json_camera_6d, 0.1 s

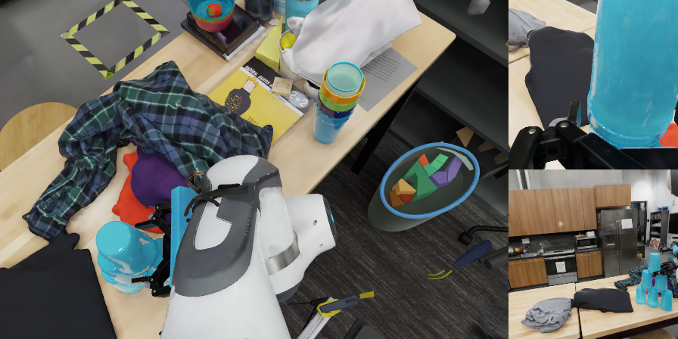R -201 143 664, -90 22 37, -7 -92 39, 88. Camera 909, 0 -39 -92
{"arm": {"position": [-0.201, 0.143, 0.664], "rotation": [-0.423, -0.331, -0.843, -0.065, -0.917, 0.393], "gripper": 0.088}}

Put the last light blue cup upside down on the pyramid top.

{"arm": {"position": [-0.169, 0.132, 0.645], "rotation": [-0.424, -0.331, -0.843, -0.066, -0.917, 0.393], "gripper": 0.088}}
